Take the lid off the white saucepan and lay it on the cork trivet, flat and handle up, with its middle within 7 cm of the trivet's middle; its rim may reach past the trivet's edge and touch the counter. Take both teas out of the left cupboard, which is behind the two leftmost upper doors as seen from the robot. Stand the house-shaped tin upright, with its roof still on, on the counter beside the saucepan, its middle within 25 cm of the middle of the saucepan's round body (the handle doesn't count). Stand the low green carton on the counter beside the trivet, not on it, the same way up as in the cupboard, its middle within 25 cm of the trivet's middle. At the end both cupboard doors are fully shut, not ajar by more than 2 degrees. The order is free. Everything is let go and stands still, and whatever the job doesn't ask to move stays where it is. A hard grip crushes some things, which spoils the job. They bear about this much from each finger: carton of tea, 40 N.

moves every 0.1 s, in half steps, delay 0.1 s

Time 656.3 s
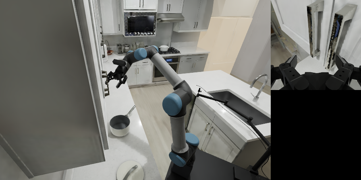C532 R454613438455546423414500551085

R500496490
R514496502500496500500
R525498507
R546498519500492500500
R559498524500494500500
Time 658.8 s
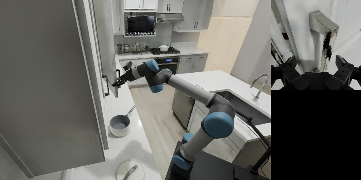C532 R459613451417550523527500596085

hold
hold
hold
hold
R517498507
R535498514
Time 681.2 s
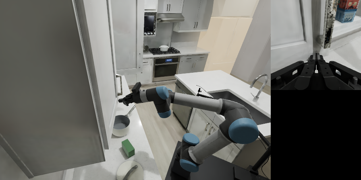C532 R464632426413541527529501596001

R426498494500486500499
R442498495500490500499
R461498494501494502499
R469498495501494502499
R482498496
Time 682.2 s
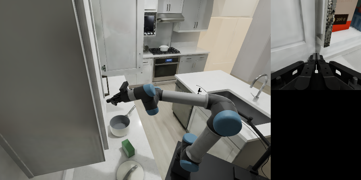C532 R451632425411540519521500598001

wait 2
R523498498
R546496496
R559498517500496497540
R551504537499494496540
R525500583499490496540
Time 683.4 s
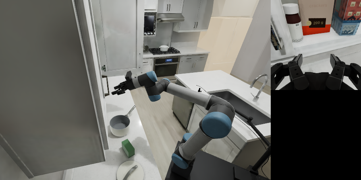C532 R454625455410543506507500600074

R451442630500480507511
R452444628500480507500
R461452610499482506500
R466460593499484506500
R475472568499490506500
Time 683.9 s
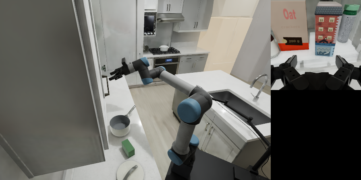C532 R444613481408538492491500600085

R481478556499492506500
R491490529
R498496514
hold
hold
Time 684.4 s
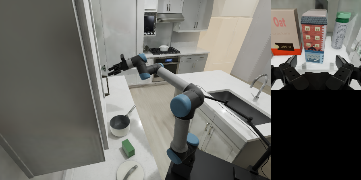C532 R442610488407536488488500599085

R482504499500506497500
R463508493500510497500
R438512486500516497500
R428514483500516497500
R431514483499516498500
R438514486499514498500
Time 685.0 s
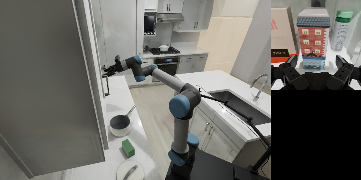C532 R431612486407538498497500600085

R447514492500510500500
R448512496
R459510498
R466506497
R482504499500500500460
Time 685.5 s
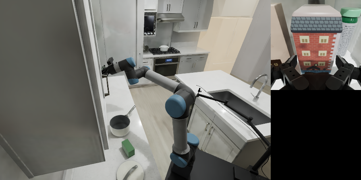C532 R419615484407538503503500600085

R491502501500500500460
R498500501498500501460
R497500500498500501460
R499500498500500500460
R500500500500500500460
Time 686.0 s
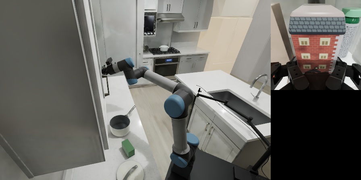C532 R418615484407538502503500600066

R500500500500500500460
hold
hold
hold
R504488499
R507476500
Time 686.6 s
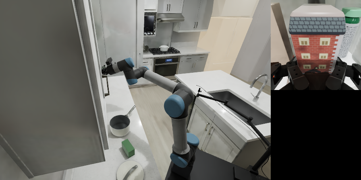C532 R418615484407538502503500600066

R533476498
R555480497
R600476494501498502490
R625466496501494502490
R643468493501488502490
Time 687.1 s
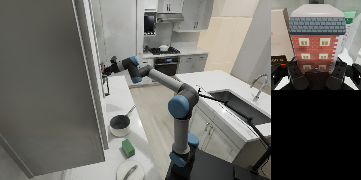C532 R430612484407538502502501600066

R639476493501486502490
R625520488501482502490
R614558484500482500490
R595602481500480500490
R582618477501482502490
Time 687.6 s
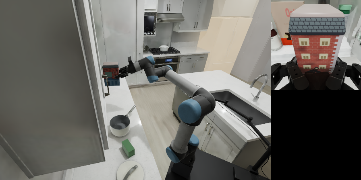C532 R460619482408538488488501599066

R567634476501482502490
R561636475503484500490
R556638474503484500490
R553640474501484502490
R552640472500486500490
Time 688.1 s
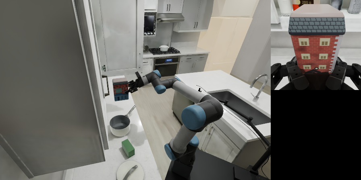C532 R474651476411538476474500597066

R550640474500488500490
R550640471501488502490
R549640472501488502490
R549640472501488502490
R549640472500488500490
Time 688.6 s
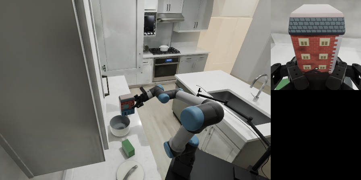C532 R485684470413538467465500594066

R552640472500486500490
R554642473500486500490
R552644477501486502490
R551646478498486501490
R543644481500484500490
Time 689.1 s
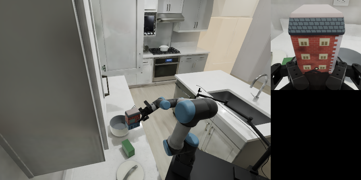C532 R496714465417538459456500590067

R536644481500484500490
R522626489500486500490
R514606492498490501490
R508576497
R505560496
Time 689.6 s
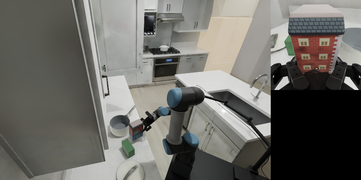C532 R502745462422537450446500584067

R502542499
R502534499
R502518499500500500518
R502508499500500500518
R500500500500500500518
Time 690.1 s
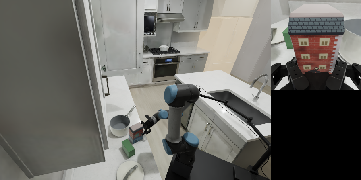C532 R503751462422537450446500584072

R499500498500500500513
hold
hold
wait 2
R522486516
R543472533
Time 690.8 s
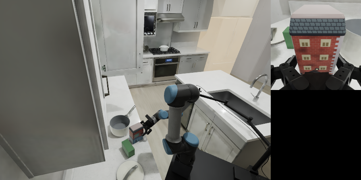C532 R503751462422537450446500584085

R559438571502502499500
R556414598503504498500
R535390620505506496500
R513382624502506496500
R499376624503506498500
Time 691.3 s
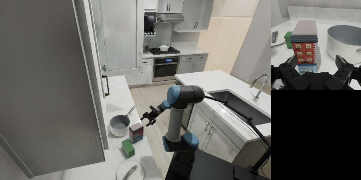C532 R513734480421539452448500585085

R500372623
R498372620502506499460
R494372621500506500460
R491374620500508500460
R492374619500506500460
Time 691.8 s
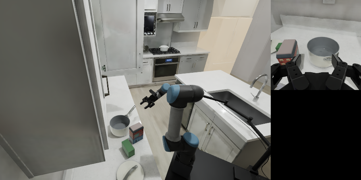C532 R512705508420540456452500588061

R494372618499506498460
R493372616500506500460
R491370617500508500473
R490370616500508500487
R491368613500510500500
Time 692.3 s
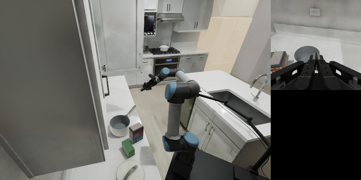C532 R510672537417540460457500590001

R490366609500510500500
R488358595500510500500
R486354587499510498499
R480372544500508500499
R474392512
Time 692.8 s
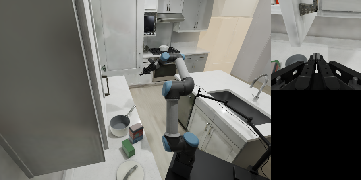C532 R507639558415541467464500593001

R490440470500498500499
R507476455499494498499
R519502442500494500499
R517498438502494499499
R518496425502492499499
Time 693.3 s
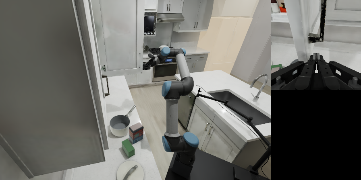C532 R507632549416540465462501592001

R519496414502490499499
R516498382501488502499
R513496357501486502499
R499496338500484500499
R487496336502484499499
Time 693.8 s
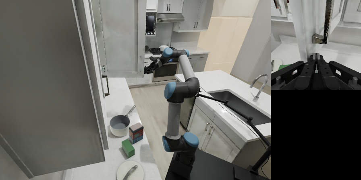C532 R510632525419540457454500589001

R469498335502486499499
R457496336502488499499
R439496341500488500499
R428496347500488500499
R411498357501490502499
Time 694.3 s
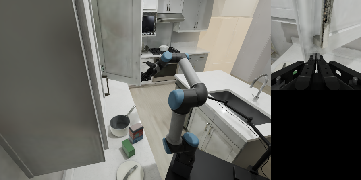C532 R499632485425540448444501583001

R402498361501492502499
R388498373500494500499
R383498382500494500499
R373498397
R367498406500496500499
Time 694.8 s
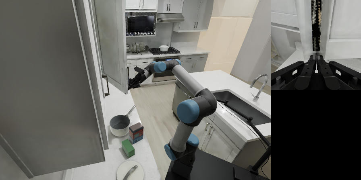C532 R473632457427541445440500580001

R377498426
R390500444
R418500465
R437502474
R458502486
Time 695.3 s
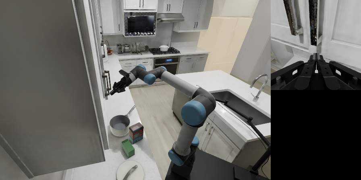C532 R450632445428541444439500579001

R466502490
R482500496
R493500497
hold
hold
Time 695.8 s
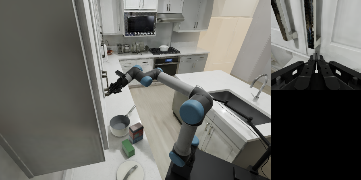C532 R446632444428541444439501579001

R517498513
R530500525
R558498547501500502540
R575496559501500502540
R583494563501500502540
R574494558501500502540
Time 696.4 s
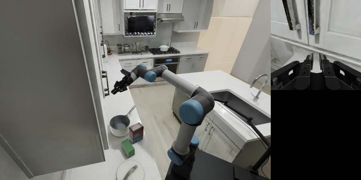C532 R457633452428541444439501579021

R557496545501500502540
R546494536503500500540
R526496518503500500535
R511496509502500499523
R501498502500500500511
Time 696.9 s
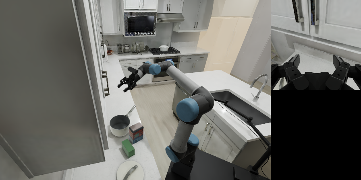C532 R468632461428541444438500579079

hold
hold
hold
hold
hold
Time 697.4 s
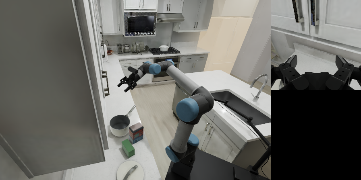C532 R468632461428541444438500579085

hold
hold
hold
hold
hold
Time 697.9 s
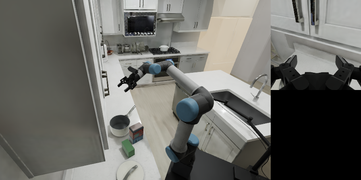C532 R468632461428541444438500579085

hold
hold
hold
hold
hold
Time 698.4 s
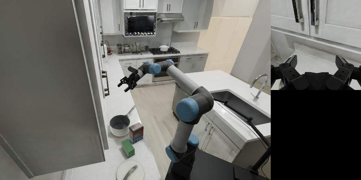C532 R468632461428541444438500579085

done
